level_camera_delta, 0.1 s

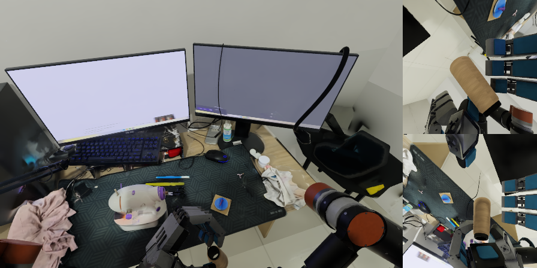R 130 595 114, -13 60 79, 95 -15 28, 73, tips -99 -54 143, -121 -142 145, -93 -159 142, -67 -177 139. L 26 569 168, 79 56 -23, 30 -3 95, 24, tips -99 65 136, -98 113 134, -62 112 121, -34 124 113. Base. Camera 743, -1 66 75, 100 1 0

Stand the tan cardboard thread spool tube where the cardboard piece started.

R500500500500500500501t500499500i500500500m500500500r500500500 L512501502501505500499t500500500r500501501 B500500500
